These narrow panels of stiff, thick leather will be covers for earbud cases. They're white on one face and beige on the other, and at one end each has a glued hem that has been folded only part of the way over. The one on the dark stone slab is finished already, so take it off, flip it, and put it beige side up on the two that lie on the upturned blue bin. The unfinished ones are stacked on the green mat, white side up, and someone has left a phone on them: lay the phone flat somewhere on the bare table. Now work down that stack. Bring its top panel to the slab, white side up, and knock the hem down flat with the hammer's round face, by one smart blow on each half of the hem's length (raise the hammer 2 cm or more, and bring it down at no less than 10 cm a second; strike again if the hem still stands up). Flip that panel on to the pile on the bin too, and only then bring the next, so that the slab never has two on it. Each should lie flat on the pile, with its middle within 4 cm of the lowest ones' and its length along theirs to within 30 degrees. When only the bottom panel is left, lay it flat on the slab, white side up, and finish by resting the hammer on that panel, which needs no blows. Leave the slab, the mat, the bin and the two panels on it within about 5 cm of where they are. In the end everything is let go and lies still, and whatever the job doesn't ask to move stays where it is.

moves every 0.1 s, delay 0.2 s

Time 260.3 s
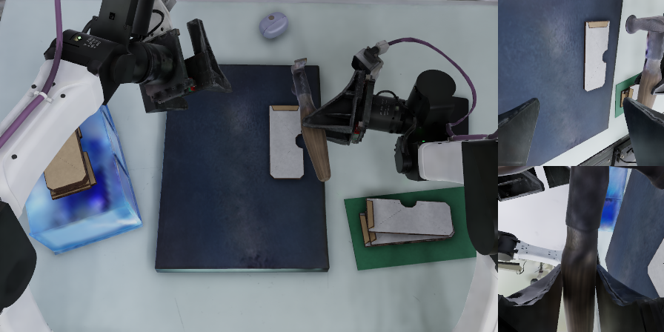C567 R516684352402502520505599512031 L476679359550576541583444503084

R529508511500521480490
R529508511502519477490
R527511508501516475490
R526515507500513474490
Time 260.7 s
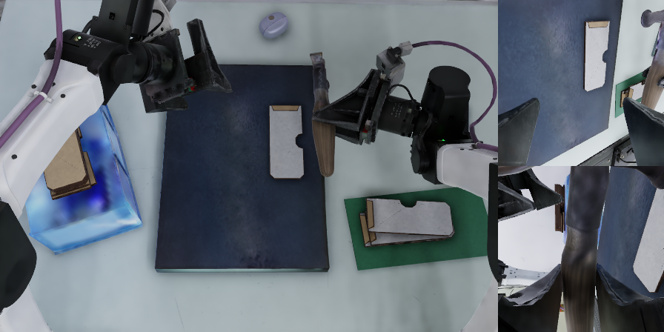C567 R522684355409516538521597509031 L476679359550576541583444503084

R526514509500511473490
R527512510500509472490
R527510509500507471490
R526510507500505470490
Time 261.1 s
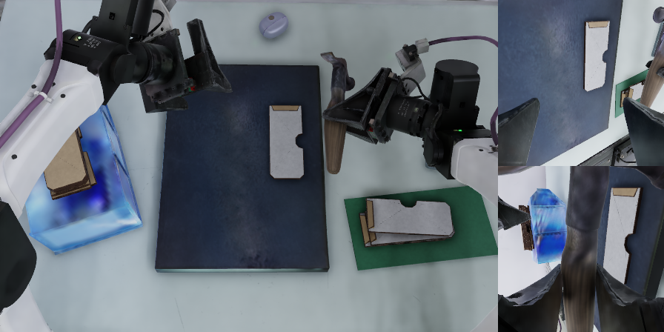C567 R528688358421537549545589504031 L476679359550576541583444503084

R526511505499503470490
R525512504498500470490
R522513503497498471490
R520515503496496471490
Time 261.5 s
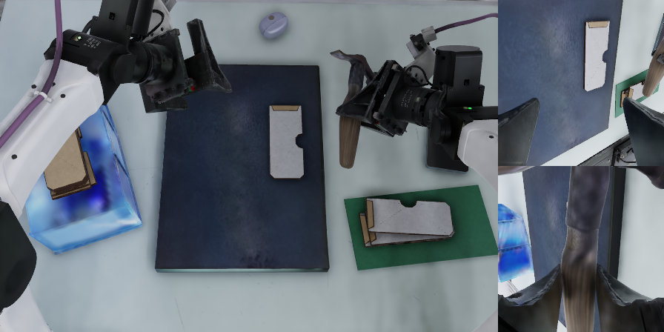C567 R536692361439558553569573499031 L476679359550576541583444503084

R520522502494496471490
R520530501491495471490
R521533499489494471490
R521531499489493472490
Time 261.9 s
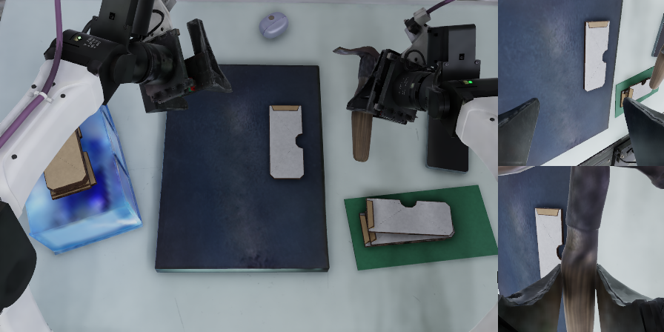C567 R542692364456573552586551501031 L476679359550576541583444503084

R522528500489492472490
R522526500489491473490
R522526500488490473490
R519529497489491476490
